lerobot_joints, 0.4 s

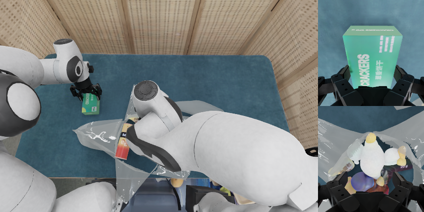R joints 30 5 13 -143 -2 149 32, 349 68 120, 1 1 -100, -54 -84 -1, 85. L joints 32 29 -14 -121 12 128 -46, 464 400 39, -33 -6 -94, 16 -99 0, 78. Camera 139 16 881, 35 2 -94, 8 -100 1
{"right_j1.pos": 29.7, "right_j2.pos": 5.4, "right_j3.pos": 12.7, "right_j4.pos": -143.3, "right_j5.pos": -2.4, "right_j6.pos": 149.0, "right_j7.pos": 31.9, "right_grip.pos": 100, "left_j1.pos": 31.5, "left_j2.pos": 28.8, "left_j3.pos": -14.4, "left_j4.pos": -120.7, "left_j5.pos": 12.3, "left_j6.pos": 128.1, "left_j7.pos": -45.9, "left_grip.pos": 92}

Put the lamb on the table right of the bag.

{"right_j1.pos": 30.3, "right_j2.pos": 13.8, "right_j3.pos": 11.2, "right_j4.pos": -143.0, "right_j5.pos": -6.4, "right_j6.pos": 156.6, "right_j7.pos": 37.0, "right_grip.pos": 100, "left_j1.pos": 31.6, "left_j2.pos": 28.5, "left_j3.pos": -14.4, "left_j4.pos": -121.0, "left_j5.pos": 12.2, "left_j6.pos": 128.1, "left_j7.pos": -45.9, "left_grip.pos": 100}
